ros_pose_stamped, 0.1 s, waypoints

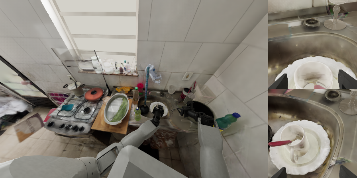R 658 -161 172, 60 59 -53, 66 -75 -8, 56. L 646 16 89, 98 -1 -19, -1 -100 2, 54. Base. Head 25 46. Camera 128 79 800, 65 30 -70, 43 -90 0
right_pose: {position: {x: 0.6582, y: -0.1605, z: 0.1717}, orientation: {x: -0.825, y: -0.292, z: -0.438, w: 0.205}}
right_gripper: {position: 0.0555}
left_pose: {position: {x: 0.6461, y: 0.0165, z: 0.0892}, orientation: {x: 0.771, y: 0.003, z: 0.637, w: 0.008}}
left_gripper: {position: 0.0538}
base: {forward: 0.0000, left: 0.0000, turn_left: 0.000}
head: {pan: 0.434, tilt: 0.809}

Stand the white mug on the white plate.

right_pose: {position: {x: 0.6588, y: -0.1601, z: 0.1725}, orientation: {x: -0.823, y: -0.293, z: -0.441, w: 0.205}}
right_gripper: {position: 0.0571}
left_pose: {position: {x: 0.5952, y: 0.0088, z: 0.1625}, orientation: {x: 0.780, y: -0.017, z: 0.624, w: 0.050}}
left_gripper: {position: 0.0549}
